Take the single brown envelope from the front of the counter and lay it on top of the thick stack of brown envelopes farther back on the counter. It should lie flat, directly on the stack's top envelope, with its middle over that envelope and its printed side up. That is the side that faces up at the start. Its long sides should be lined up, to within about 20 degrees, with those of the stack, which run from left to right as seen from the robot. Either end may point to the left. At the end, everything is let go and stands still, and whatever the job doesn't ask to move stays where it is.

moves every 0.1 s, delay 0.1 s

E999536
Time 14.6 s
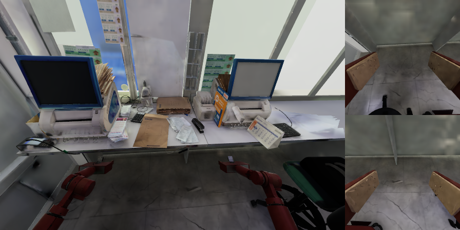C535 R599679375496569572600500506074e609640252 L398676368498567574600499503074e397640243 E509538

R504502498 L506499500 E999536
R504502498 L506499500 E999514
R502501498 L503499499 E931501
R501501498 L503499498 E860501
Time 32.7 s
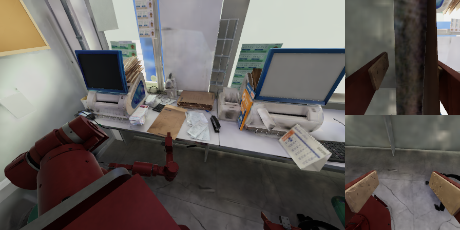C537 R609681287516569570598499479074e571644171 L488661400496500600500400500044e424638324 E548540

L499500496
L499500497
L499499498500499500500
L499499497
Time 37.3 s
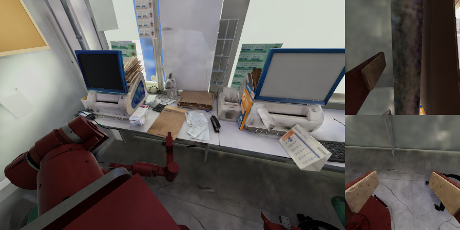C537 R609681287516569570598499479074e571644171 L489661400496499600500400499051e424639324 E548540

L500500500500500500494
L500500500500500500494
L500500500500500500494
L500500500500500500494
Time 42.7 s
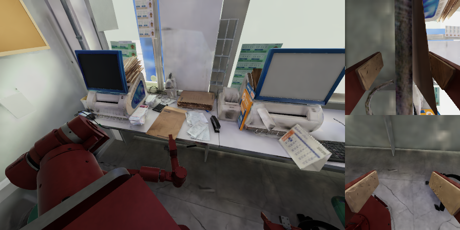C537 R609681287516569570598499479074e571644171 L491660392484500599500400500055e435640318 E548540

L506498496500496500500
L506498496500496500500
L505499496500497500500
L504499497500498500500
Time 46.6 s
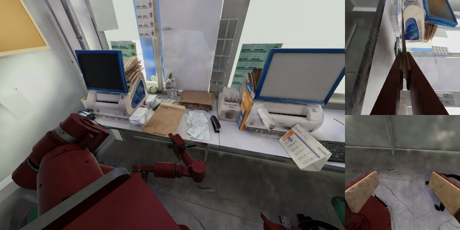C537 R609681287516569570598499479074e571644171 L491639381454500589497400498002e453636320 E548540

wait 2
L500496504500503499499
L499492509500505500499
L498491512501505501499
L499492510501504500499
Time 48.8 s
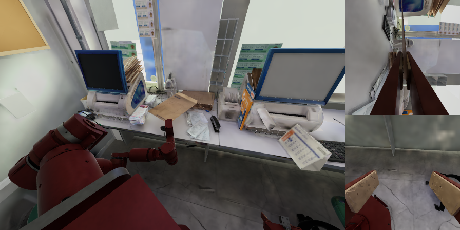C537 R609681287516569570598499479074e571644171 L489627405495501600498400501002e422633337 E548540

L499498512500507500499
L500498513500508500499
L499497514499508501499
L499497512499506500499
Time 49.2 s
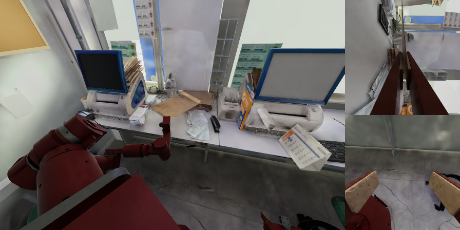C537 R609681287516569570598499479074e571644171 L489625410506502600499400502002e414629341 E548540

L500497512499507500499
L500498513499508500499
L499498514500508500499
L500498512500507501499
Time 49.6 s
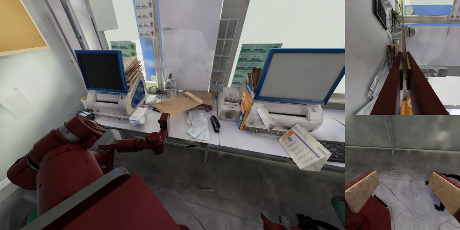C537 R609681287516569570598499479074e571644171 L489624415517503598499400503002e405624344 E548540

L500498512499508501499
L500498514499509500499
L500498514499509500499
L499498512500507501499
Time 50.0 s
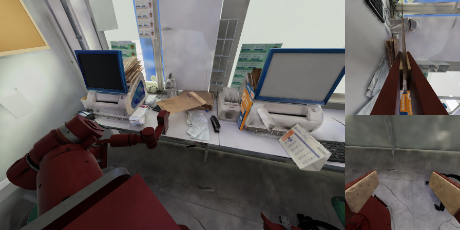C537 R609681287516569570598499479074e571644171 L489623421530504595500400504002e396617348 E548540

L499498512500507501499
L500498514499509501499
L500498515499510501499
L500498512500507500499e486487503
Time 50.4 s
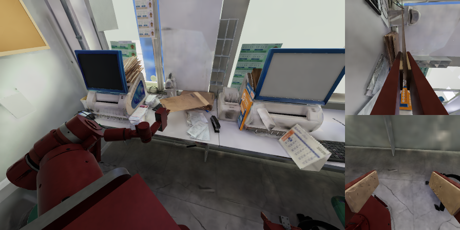C537 R609681287516569570598499479074e571644171 L489622426543505590502400505002e389609351 E548540

L501498511500507500499e488488502
L502499512499509501499
L500498514499510501499
L500498510499507500499
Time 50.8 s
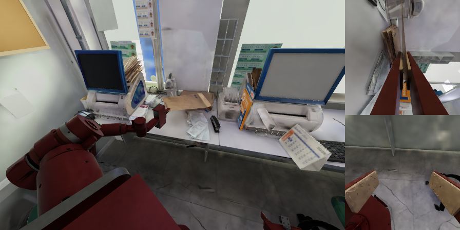C537 R609681287516569570598499479074e571644171 L489623431554507584504400506002e383603352 E548540

L500497510500507501499
L502498512500510501499
L500498514500510501499
L500498509500506500499
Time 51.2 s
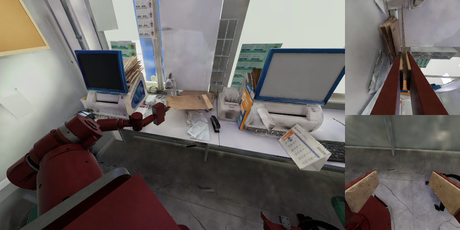C537 R609681287516569570598499479074e571644171 L490622436564508576506400506002e380598353 E548540

L501498509500506500499
L502498510499509501499
L501498510500508501499
L501497509500507500499
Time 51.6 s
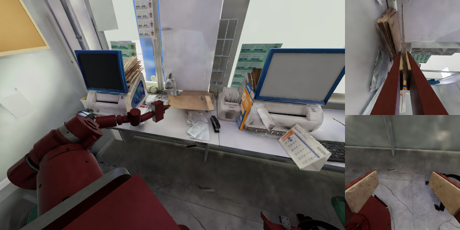C537 R609681287516569570598499479074e571644171 L489620440572509569507400505002e379596353 E548540

L501499505499505500499
L501500505500504501499
L502499506500505500499
L501498506500505500499
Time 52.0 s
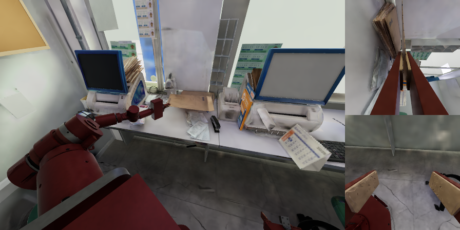C537 R609681287516569570598499479074e571644171 L490620443577509563508400505002e380599353 E548540

L501500505499505500499
L501500505499505500499
L501499504500504500499
L501499504500503500499
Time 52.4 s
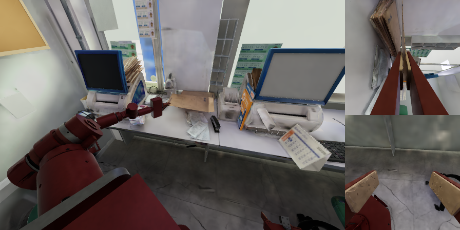C537 R609681287516569570598499479074e571644171 L490620444581510558509401505002e382603351 E548540

L502499503500503500499
L501499503500503500499
L501499503499503500499
L501499503500503500499
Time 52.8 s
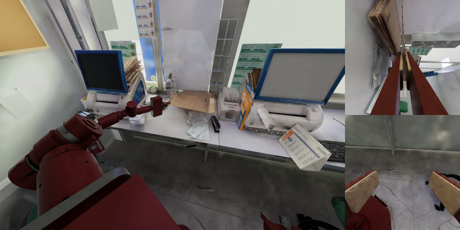C537 R609681287516569570598499479074e571644171 L490620446583511554510401506002e385606352 E548540

L501499503500503500499
L501499503
L501498503500502500499
L501499502500503500499
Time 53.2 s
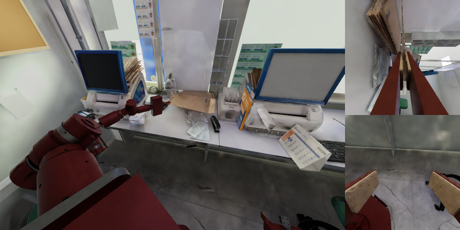C537 R609681287516569570598499479074e571644171 L491620447585511551510401505002e387607353 E548540

L501499502500503500499
L501499503
L501499503500502500499
L501499503500503500499
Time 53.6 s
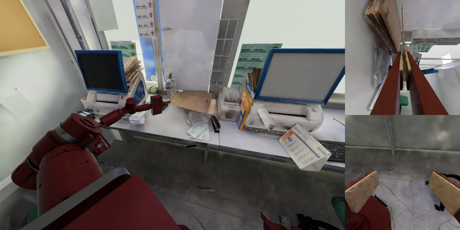C537 R609681287516569570598499479074e571644171 L491620448587512548511401504002e389607354 E548540

L501498503
hold
hold
hold
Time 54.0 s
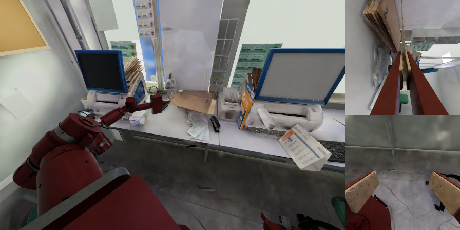C537 R609681287516569570598499479074e571644171 L491619449588512546511401504002e390607355 E548540

hold
B504502500
B509505500
B513507500
B516509500
B517509500
B517510500
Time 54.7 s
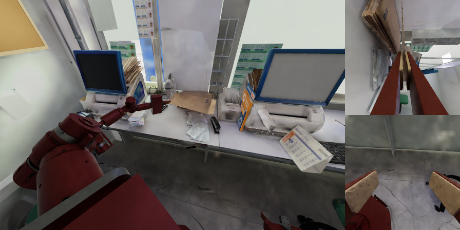C537 R608681287516569570598499479074e570644170 L490619449588512546511401504002e389607354 E548540

B517510500
B516510500
B516510500
B516510500
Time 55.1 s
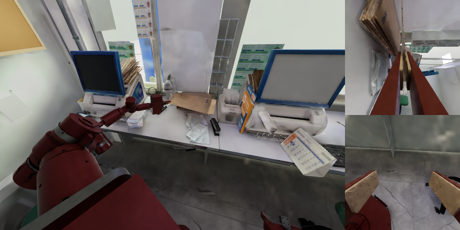C538 R608682286515569570598499479074e570645169 L490620447588512547511401504002e389608353 E548540

B516510500
B516510500
B516510499
B516510500
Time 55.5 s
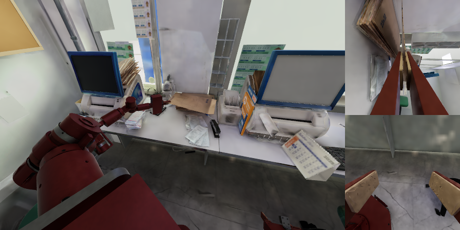C537 R605680286517569570597499478074e565644170 L489618449589512545511401504002e387607356 E548540

B516510500
B516510500
B517510500
B517511500
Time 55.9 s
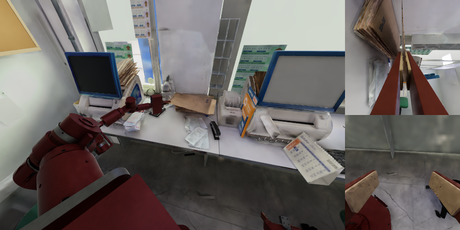C537 R609677285516569570598499479074e570640169 L492615447588512546511401504002e390604353 E548540

B517511500
B516511500
B516510500
B516510500
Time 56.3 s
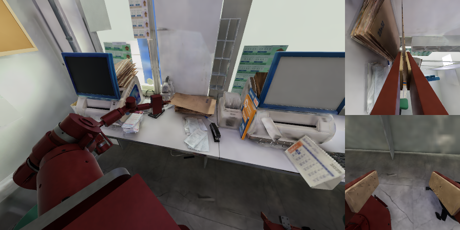C537 R608680284516569570598499479074e570643168 L490618446588512546511401504002e389606351 E548540

B516510500
B516510500
B516510500
B516510500
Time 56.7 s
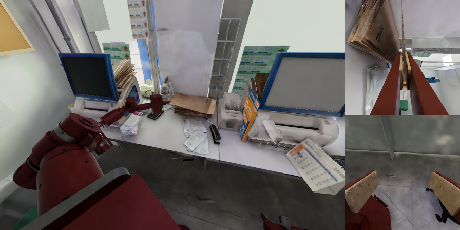C538 R609680290516569570598499479074e570643173 L492618452588512546511401504002e390606358 E548540

B516511500
B516511500
B516511500
B517510500
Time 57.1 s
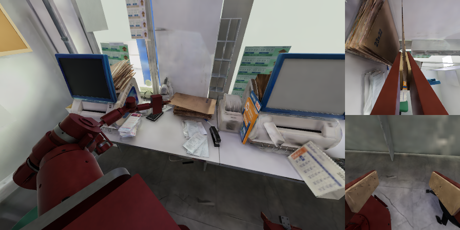C537 R605681287516569570598499478074e566645171 L488619450588511546511401504002e386608356 E548540

B517510500
B517510500
B516510500
B516510500
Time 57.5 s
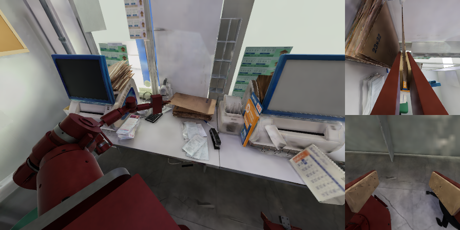C537 R610678282516569570598499478074e570642166 L494616446588511545511401504002e392605352 E548540

B516510500
B512508500
B508506500
hold
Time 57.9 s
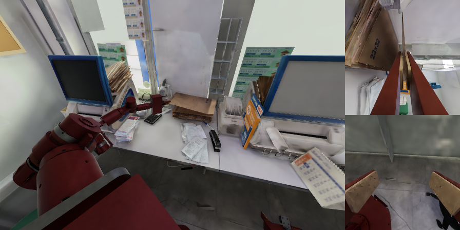C537 R607682285516569570598499478074e568645168 L491620447588512546511401504002e389608353 E548540

hold
hold
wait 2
L501503496499501500499
L502505493
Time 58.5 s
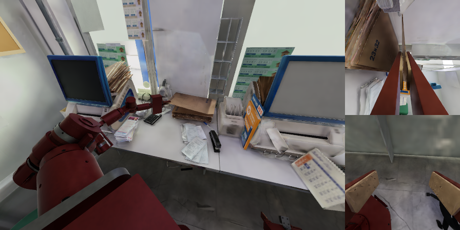C537 R607682284516569570598499478074e568645168 L491620446588511545511401504002e389608353 E548540

L503506493
L502506494
L502506495
L502506496
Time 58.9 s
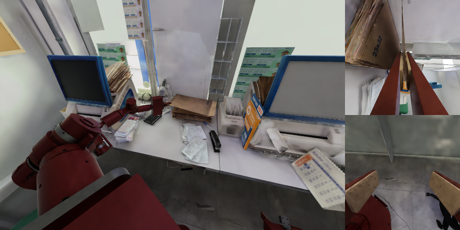C537 R607682284516569570598499478074e568645168 L491623444588512545511401505002e389609352 E548540

L501504497
L501504498
L501505498
L500505498
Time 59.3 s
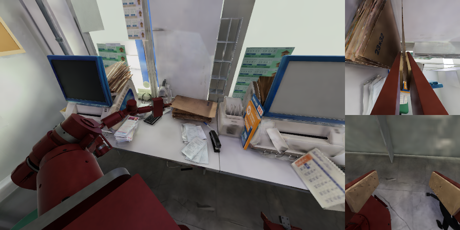C537 R607682284516569570598499478074e568645168 L492624443589512545511401505002e389611351 E548540

L500504499
L501504499
L501503499500501501499
L500502499
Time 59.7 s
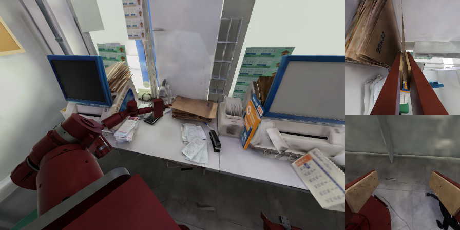C537 R607682284516569570598499478074e568645168 L493626442589512544511401505002e389612350 E548540

L500502500
L500503500
L500503500
L500503500
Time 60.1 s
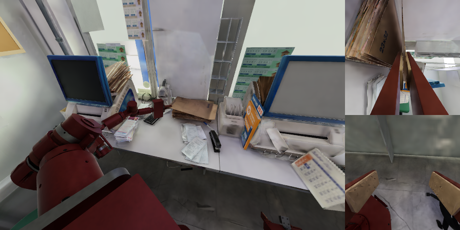C537 R607682284516569570598499478074e568645168 L493627442589513544512401505002e390612350 E548540

L500502500
L500503500
L500503500
L500503500
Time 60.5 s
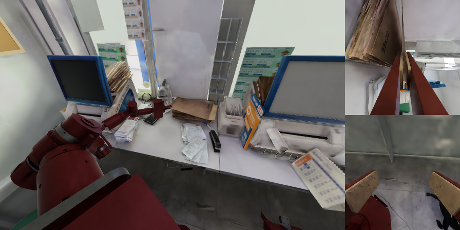C537 R607682284516569570598499478074e568645168 L493628442589513544512401505002e390613350 E548540

L500503500
L500502500
hold
hold
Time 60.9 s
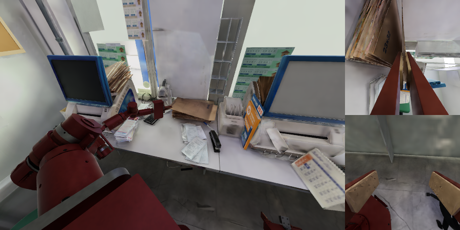C537 R607682284516569570598499478074e568645168 L493629442589513544512401505002e391613350 E548540

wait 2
L500500500500500500540
L500500500500500500540
L500500500500500500540
L500500500500500500533
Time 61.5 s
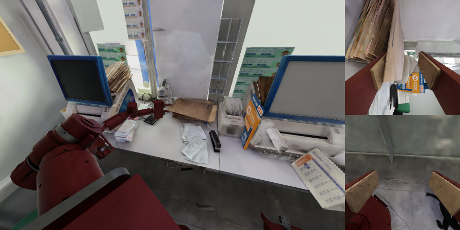C537 R607682284516569570598499478074e568645168 L493629442589513544512401505058e391613350 E548540

L500500500500500500516
hold
hold
hold
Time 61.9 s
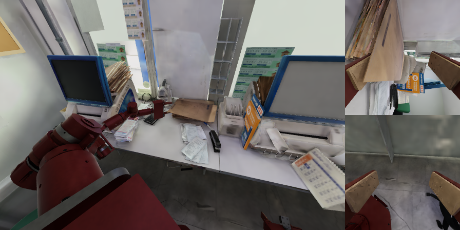C537 R607682284516569570598499478074e568645168 L493629442589513544512401505074e390613350 E548540

hold
L496502496
L493505493499500501500
L492506491499500502500
L492504491
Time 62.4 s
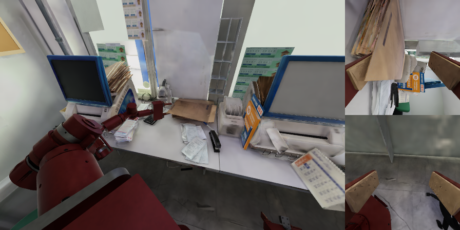C537 R607682284516569570598499478074e568645168 L491631440589514544513401506074e388613348 E548540

L491502491
L491501491
L495501494
L496500495
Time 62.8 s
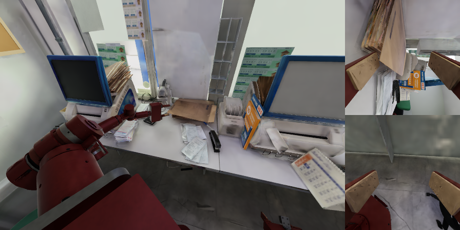C537 R607682284516569570598499478074e568645168 L488632436589514544513401506074e384612345 E548540

L494498494
L494499494
L494496494
L494492494
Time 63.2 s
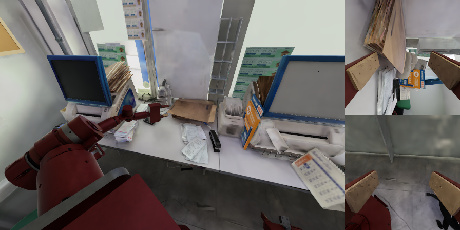C537 R607682284516569570598499478074e568645168 L486631433589514544513401506074e381611344 E548540

L495491495500499499500
L496490495
L497488496
L497487498501500499500
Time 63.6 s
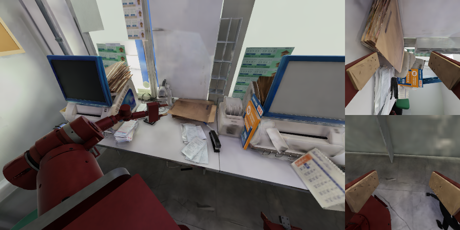C537 R607682284516569570598499478074e568645168 L484626431588513545512401506074e377609343 E548540

L498493499
hold
hold
hold
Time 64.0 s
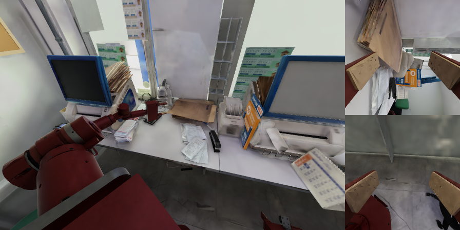C537 R607682284516569570598499478074e568645168 L483624431588512545511401505074e376608342 E548540

hold
hold
hold
hold
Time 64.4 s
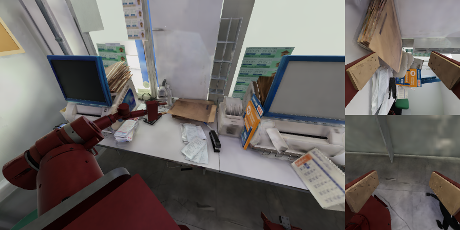C537 R607682284516569570598499478074e568645168 L483624431588512545511401505074e376608342 E548540

hold
hold
hold
hold
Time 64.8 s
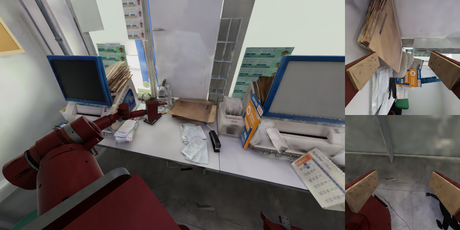C537 R607682284516569570598499478074e568645168 L483624431588512545511401505074e376608342 E548540

hold
hold
hold
hold
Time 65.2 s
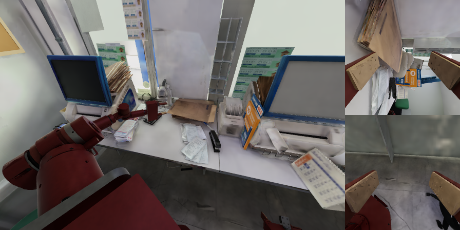C537 R607682284516569570598499478074e568645168 L483624431588512545511401505074e376608342 E548540

done
